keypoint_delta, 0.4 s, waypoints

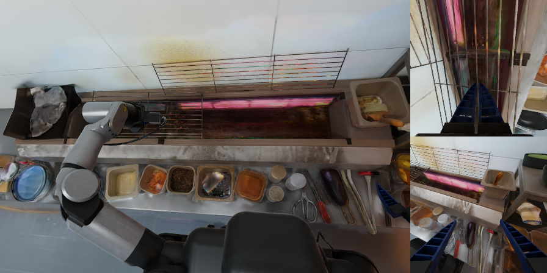R 429 758 72, -25 56 79, 95 1 30, 102. L -415 837 365, 3 96 29, -6 29 -96, 5. Camera 1054, -18 94 30, 98 19 0

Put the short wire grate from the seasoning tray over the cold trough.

L514527499413484506412488496
